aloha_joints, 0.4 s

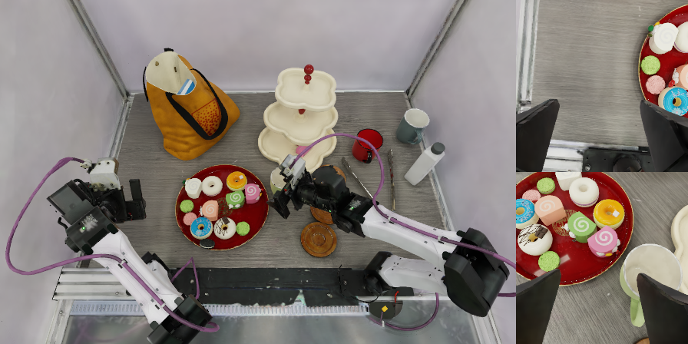R joints 45 64 32 9 -11 -5, 225 -30 158, 50 78 -39, 84 -54 0, 81. L joints 47 38 51 -62 31 30, 164 377 211, 76 6 -65, 9 -100 1, 86. Camera -176 13 961, 50 2 -87, 1 -100 -2
[0.823, 0.658, 0.898, -1.090, 0.540, 0.531, 1.00, 0.789, 1.124, 0.566, 0.156, -0.185, -0.082, 0.94]

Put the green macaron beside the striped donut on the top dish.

[0.823, 0.658, 0.898, -1.090, 0.540, 0.531, 1.00, 1.105, 1.528, 0.992, -0.303, -0.008, -0.036, 0.95]
